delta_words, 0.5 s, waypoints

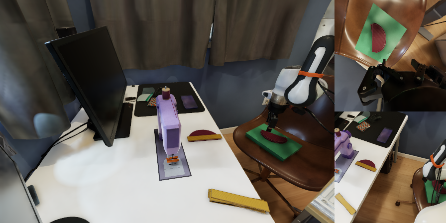R 571 551 654, 1 100 0, -48 1 -88, 89. Camera 460, -1 55 83, 100 2 0

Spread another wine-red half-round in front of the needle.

R right 101 down 88 away 39 cw 9 tipleft 1
